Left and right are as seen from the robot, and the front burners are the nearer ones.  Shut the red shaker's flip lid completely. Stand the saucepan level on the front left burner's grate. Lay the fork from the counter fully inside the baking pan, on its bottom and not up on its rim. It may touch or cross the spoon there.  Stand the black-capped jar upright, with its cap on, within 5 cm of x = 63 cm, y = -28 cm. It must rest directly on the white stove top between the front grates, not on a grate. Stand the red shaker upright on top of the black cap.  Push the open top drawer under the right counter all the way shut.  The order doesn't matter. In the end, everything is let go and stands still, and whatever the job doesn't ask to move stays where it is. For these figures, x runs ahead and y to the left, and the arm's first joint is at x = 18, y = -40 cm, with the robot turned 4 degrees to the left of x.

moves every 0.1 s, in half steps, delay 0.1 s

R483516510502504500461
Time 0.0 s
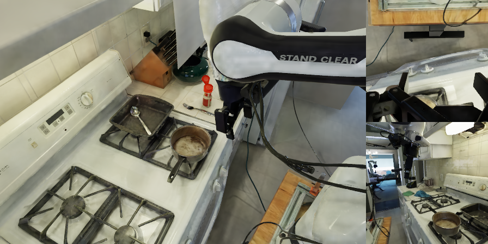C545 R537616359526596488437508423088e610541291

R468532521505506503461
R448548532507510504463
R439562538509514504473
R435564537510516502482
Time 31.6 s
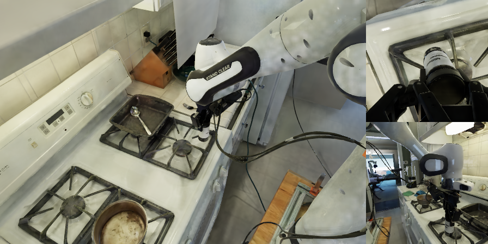C545 R517669408501600496434498425045e575540328

R440472437508500502490
R439472439508500502490
R437472439508500502490
R437472439508500502490
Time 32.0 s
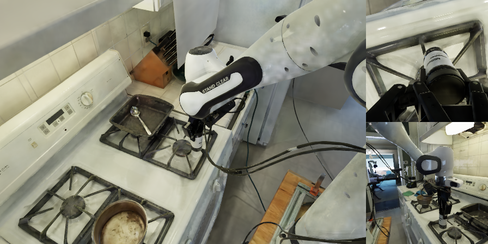C545 R509669396502600497434499425045e576539323

R437472439507500504490
R435472438507498504490
R433472438505500503490
R433472438505500503490
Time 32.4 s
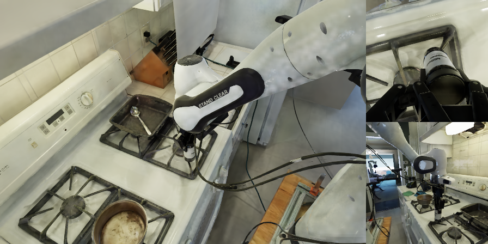C545 R502669384502600497434499425045e576538319

R429472437505500503490
R430472435505500503490
R428474434505500505490
R428474432505500505490
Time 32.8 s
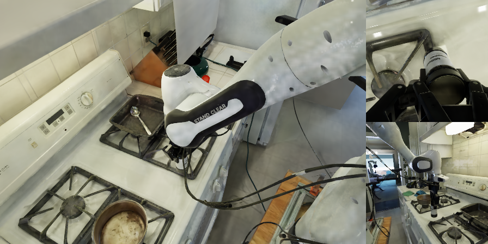C545 R494669370503600498434500425045e576538316

R428476432503500505490
R434498444503500505490
R439516456503500505490
R451518475
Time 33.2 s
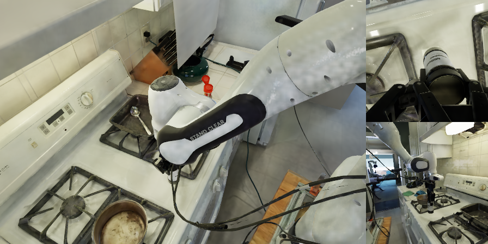C545 R488670360502600499434501424045e574538316

R458530494
R463532507
R466532514
R466528514
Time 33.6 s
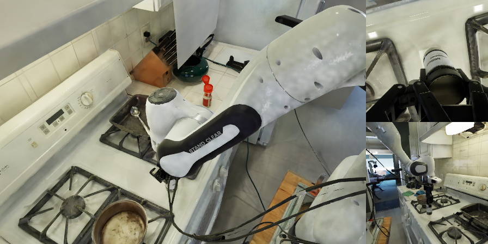C545 R488676358502600499434500425045e572539317

R466520514
R465514516
R465510516
R465508516
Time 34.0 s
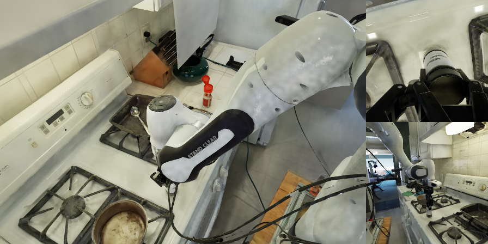C545 R488680358502600499434500425045e569540319

R467508516
R467508516
R469506517
R469506515
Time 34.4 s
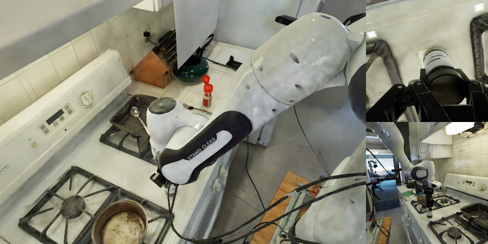C545 R487681358502600499434501425045e568540320

R472506513501500502538
R472506513501500502538
R472506513501500502538
R471502515501500502531
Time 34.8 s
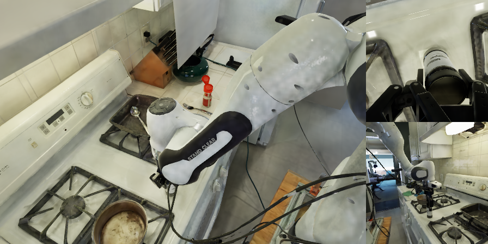C545 R487683358501600500434501425065e567540321

R472498513501500502522
R476494513500500502514
R483494508500500502505
R493496504
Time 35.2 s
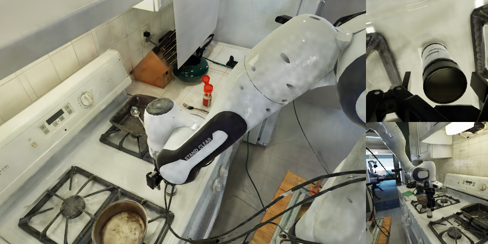C545 R483682360500600500434500425083e566541322

hold
R503498497
R505498495
R505498497
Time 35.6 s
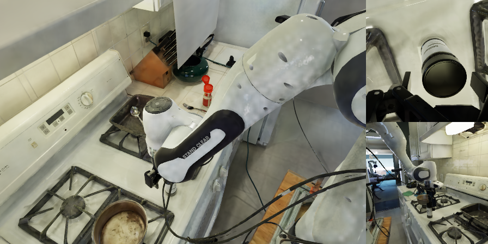C545 R483682360500600500434500425083e565541322

R505498497
R505498497
R505498497
R505498497
R504498499
R504498499
R502498499
R502496499
R502496499
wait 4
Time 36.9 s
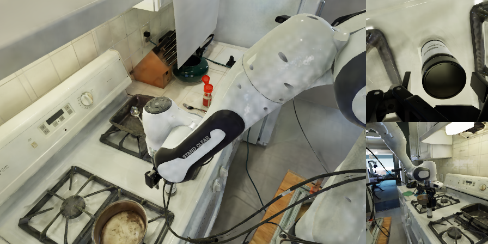C545 R483682360500600500434500425083e565541322

hold
hold
hold
hold
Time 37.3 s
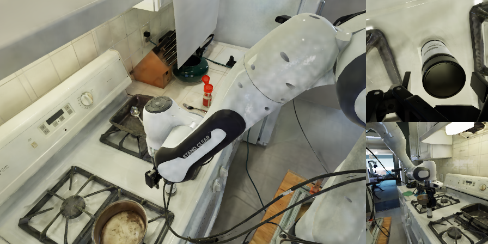C545 R484682360500600500434500425083e566541322

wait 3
R498476501
R498450501
R500422502
R497404503
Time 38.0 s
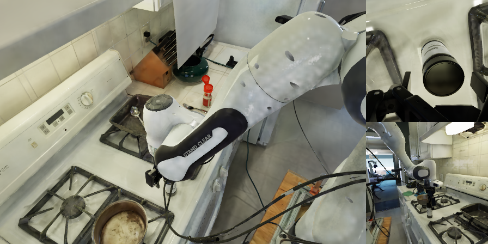C545 R484676360500600499434500425083e570540319

R501402519502502500500
R505410536
R513434561500506500500
R520456584500508500500
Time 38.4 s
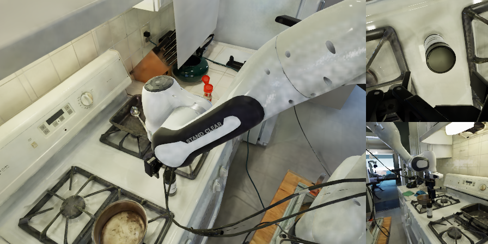C545 R486663364500600500433500426083e576538315

R523472597498510500500
R522480600498510500500
R520482600499510498500
R516484599499508498500
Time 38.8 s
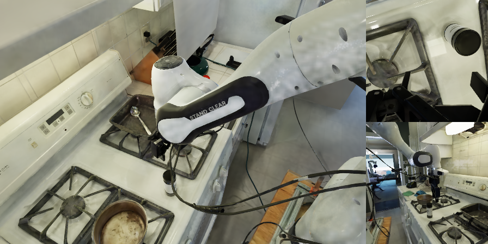C545 R491659376499600500430500429083e578538315

R514486600499508498500
R515490605499508498500
R514492607499508498500
R516494609499508496500
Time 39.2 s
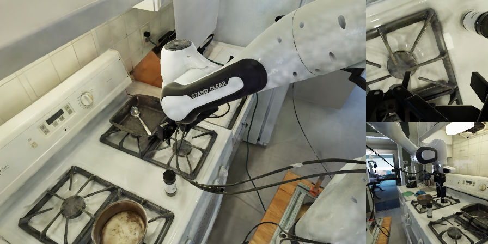C545 R495655388499600500427499432083e577538318

R515496611499508496500
R515496611499508496500
R517498614501510496500
R518500616501510496500
